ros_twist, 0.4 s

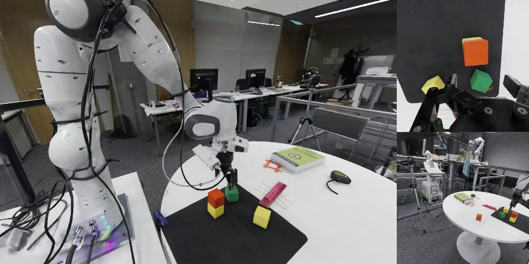R 446 -154 134, 3 0 -100, 4 100 0, 86. Camera 113 -578 575, 43 82 -37, 88 -48 -3

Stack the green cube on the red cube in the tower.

twist: {linear: {x: 0.138, y: 0.035, z: -0.112}, angular: {x: 0.00, y: 0.01, z: -0.60}}
gripper: {position: 0.087}
